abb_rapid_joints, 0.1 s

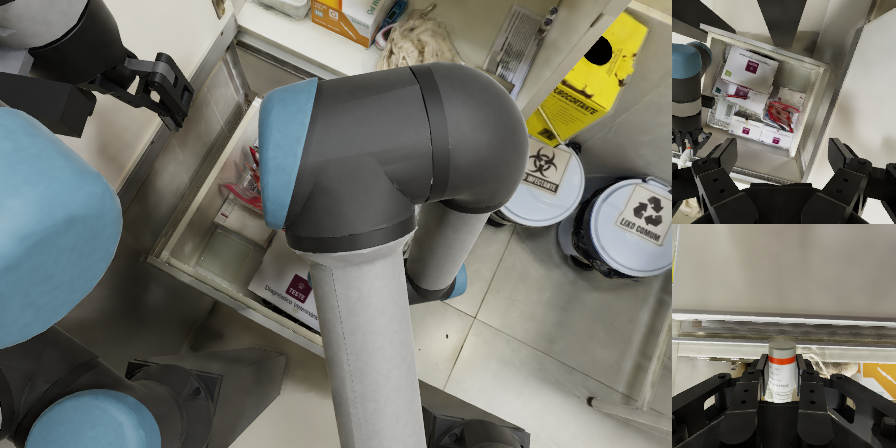R joints -160 -28 131 -259 -124 192, 487 -62 7, 90 -27 -33, 28 96 -3, 23. L joints -204 -117 113 -86 -90 157, 327 229 341, 0 0 -100, 2 100 0, 79. Camera 151 2 758, 23 4 -97, 17 -99 0
T_ROB_R: MoveAbsJ [-160.2,-28.2,130.9,-259.2,-123.9,191.8], vmax, fine, tool0;
T_ROB_R: g_MoveTo 22.5;
T_ROB_L: MoveAbsJ [-204.3,-117.1,112.8,-85.9,-89.9,156.5], vmax, fine, tool0;
T_ROB_L: g_MoveTo 79.5;

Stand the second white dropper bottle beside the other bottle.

T_ROB_R: MoveAbsJ [-159.7,-28.5,129.2,-268.2,-124.7,186.2], vmax, fine, tool0;
T_ROB_R: g_MoveTo 0.0;
T_ROB_L: g_MoveTo 79.8;
